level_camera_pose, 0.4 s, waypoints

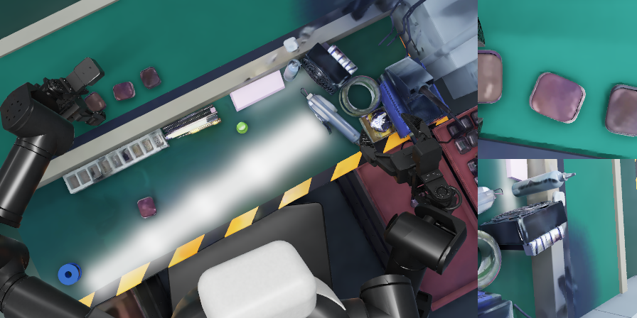R 326 1214 151, -30 58 75, 93 0 37, 92. L -366 1338 209, 20 97 14, 60 -1 -80, 63. Camera 1422, 0 100 5, 100 0 0
R582804288470558575593500537092 L408834302520597514560499420063

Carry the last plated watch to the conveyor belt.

L409831301520597514560499420064
